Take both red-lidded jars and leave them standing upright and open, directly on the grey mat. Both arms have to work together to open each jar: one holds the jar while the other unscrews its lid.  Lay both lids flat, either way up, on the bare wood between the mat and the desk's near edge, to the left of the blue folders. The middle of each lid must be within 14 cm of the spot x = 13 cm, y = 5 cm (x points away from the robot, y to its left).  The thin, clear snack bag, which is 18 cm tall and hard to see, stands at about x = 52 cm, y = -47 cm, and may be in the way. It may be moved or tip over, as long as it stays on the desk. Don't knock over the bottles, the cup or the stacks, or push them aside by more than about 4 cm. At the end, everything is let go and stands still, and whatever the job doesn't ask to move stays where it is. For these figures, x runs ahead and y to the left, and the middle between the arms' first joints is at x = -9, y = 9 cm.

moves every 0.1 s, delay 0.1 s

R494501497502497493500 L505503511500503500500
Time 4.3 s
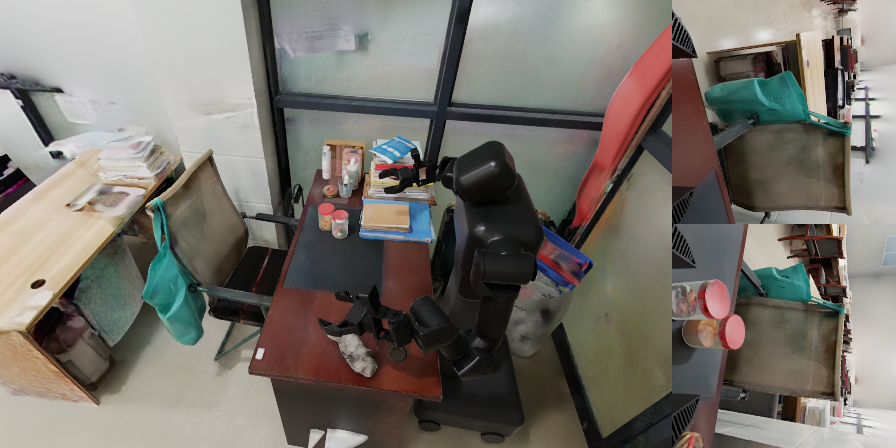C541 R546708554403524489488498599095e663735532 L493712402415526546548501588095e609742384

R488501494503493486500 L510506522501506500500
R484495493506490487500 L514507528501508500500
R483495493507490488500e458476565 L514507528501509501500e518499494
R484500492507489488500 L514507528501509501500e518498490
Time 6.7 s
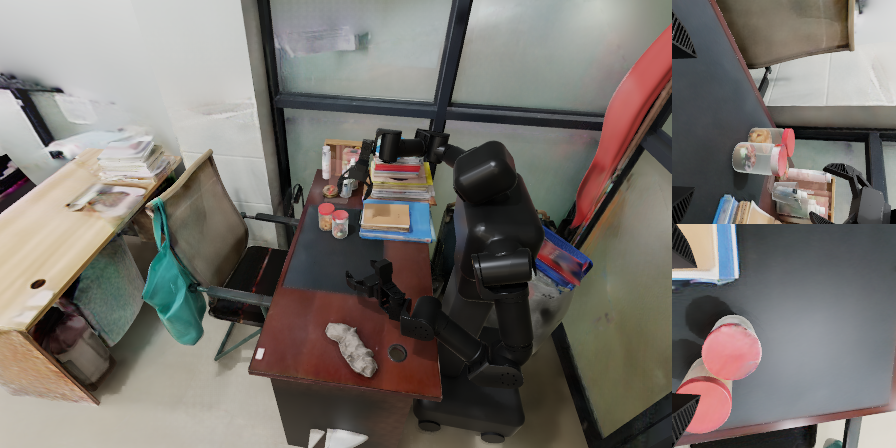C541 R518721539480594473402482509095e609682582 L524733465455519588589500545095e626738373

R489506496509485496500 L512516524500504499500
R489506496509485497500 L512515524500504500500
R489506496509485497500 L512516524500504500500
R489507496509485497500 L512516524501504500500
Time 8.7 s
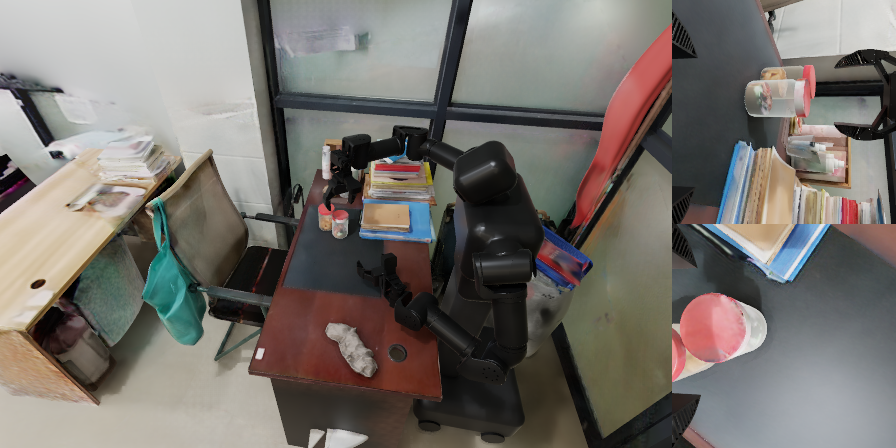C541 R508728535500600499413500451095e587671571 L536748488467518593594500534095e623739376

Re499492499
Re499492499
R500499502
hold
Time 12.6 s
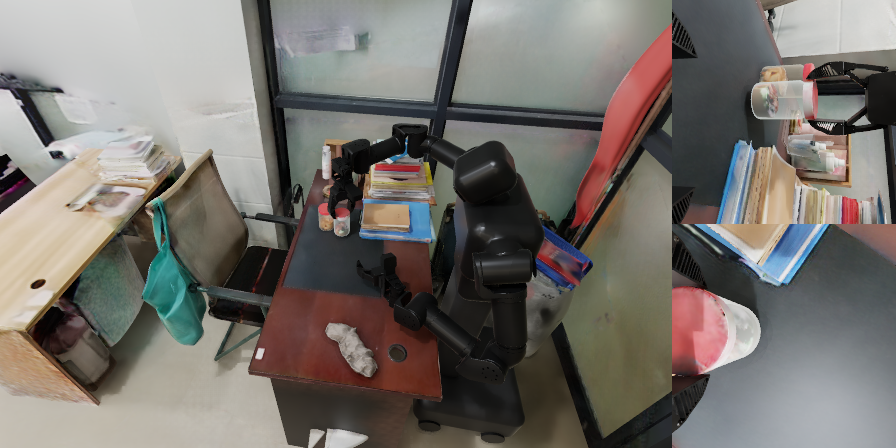C541 R510732534501600501413502451070e588668572 L536748488467518593594500534095e622740376

R514484474
R518491470
R518492470
R519494469e499489499
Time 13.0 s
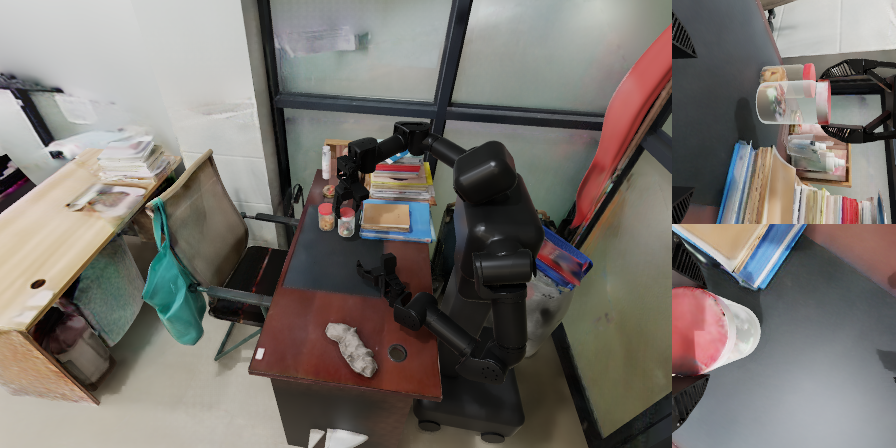C541 R517729524501600501412501452070e588665572 L536748488467518593594500534095e622740376

R519496469e498488497
R519496471 L497501509e491502502
R520497469 L494503518e485504509
R519497468 L492504521
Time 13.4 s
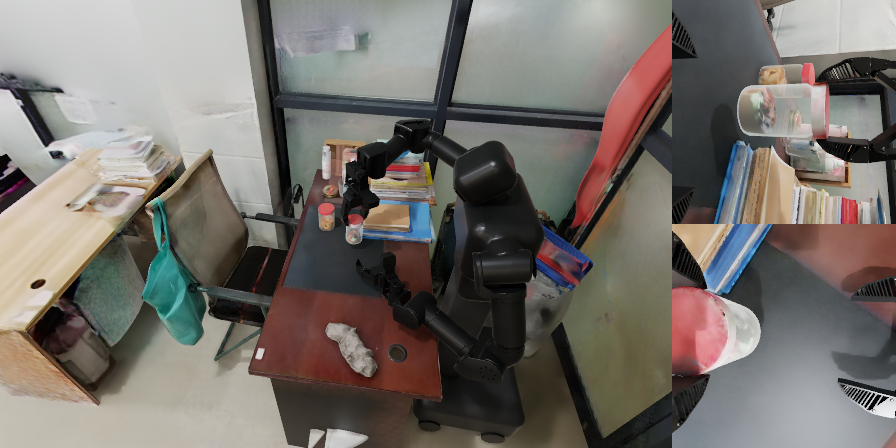C541 R525729512501600500412501452070e587663571 L535748492467517593594500533095e620740378

R515506474 L491505522
R510513481 L492505521
R509516487 L493504518
R506511491e496497496 L495503512e486500502
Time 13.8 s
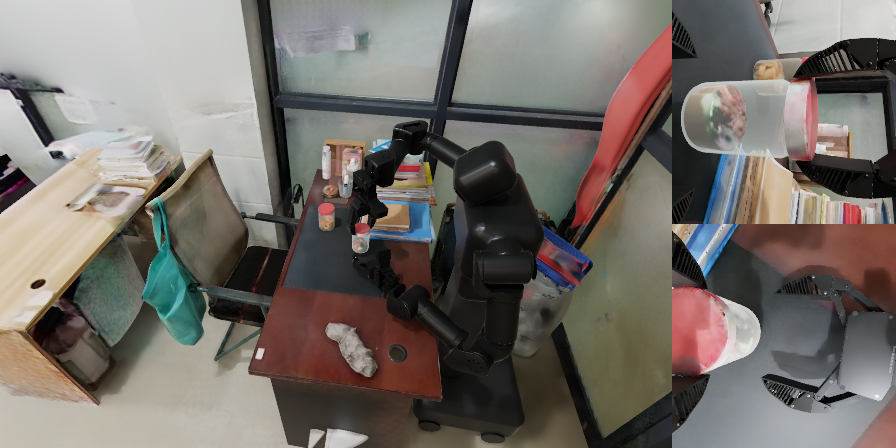C541 R530733503501600500413501451070e585664569 L532750500467517593594500533095e614742383

R502509496e497496497 L495503510e485499499
R499507500 L496504510
R499507500 L496503510
R499506499 L496501508
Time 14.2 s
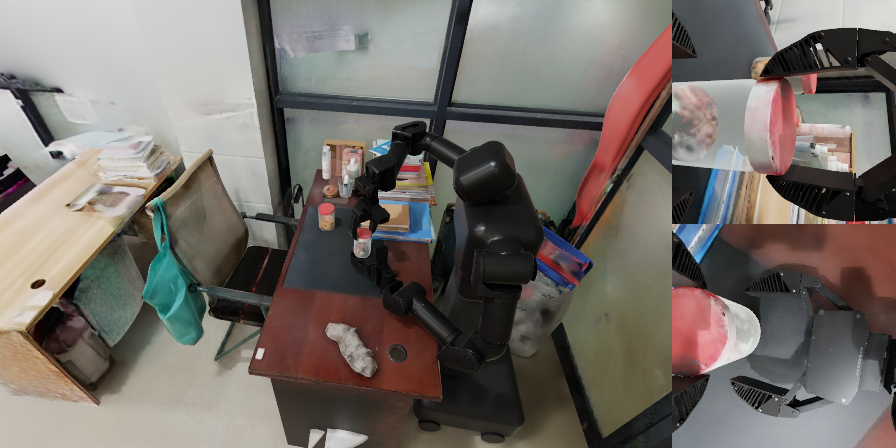C541 R531737503501600500413501451070e584664569 L531751505467518593594500533095e610742385

R498504499 L496501506e489499498
R498503500 L497502505e488498496
R498504500 L498503504
R498504500 L498502504
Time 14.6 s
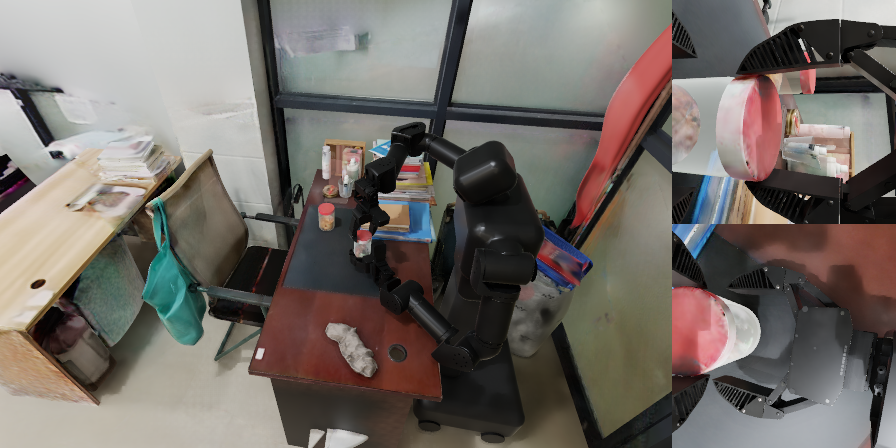C541 R531740502501600500413501451070e584665568 L530751507467517593594500533095e607742386

R498503500 L497501504
R498503500 L498501503500500500460
R499503500 L499501501500500500460e495499497
R499503500 L499501500500500501464e496499496
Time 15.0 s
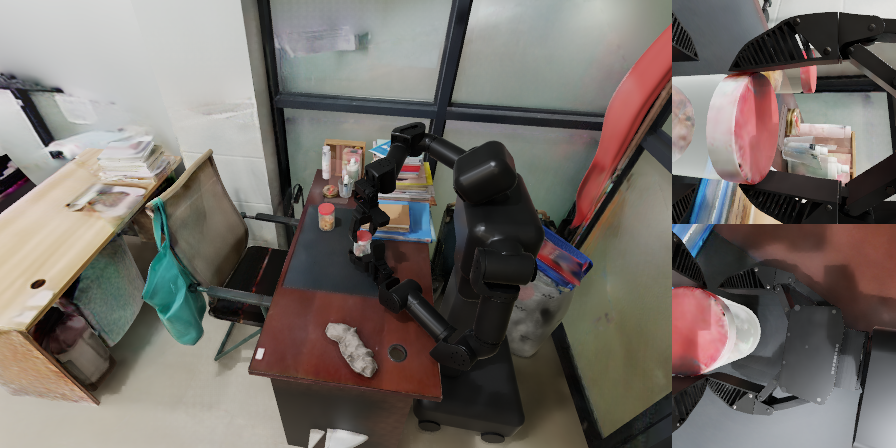C541 R531740502500600500413500451070e584665568 L529751509467517593594499533078e606742386

R499503500 L499501499499500501478
R499503500 L499501499499500500489
R499502500 L500502498499500500489
R499502500 L500501498500499500489
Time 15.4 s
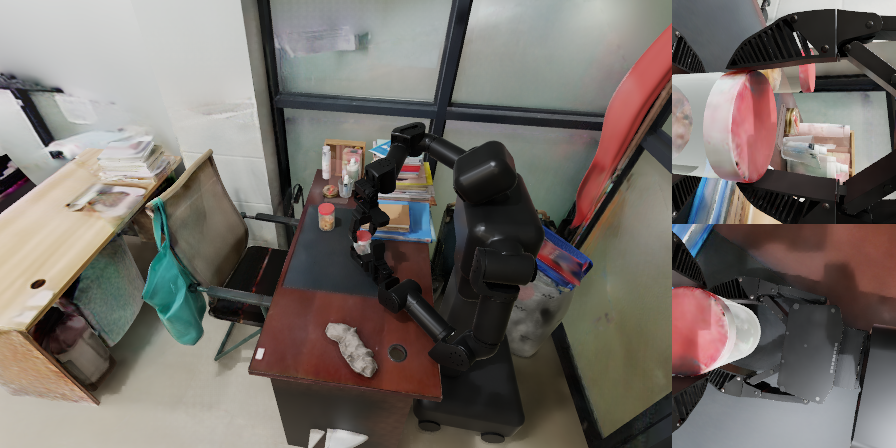C541 R531740502500600500413500451070e584665568 L529751509468517593594500533067e605742386

R499503500 L500501499
R499503501
R499502501
R499502501
R499503501
R499503501
R499502501
R499502501
R499501501500494500490
R499500501500488500490
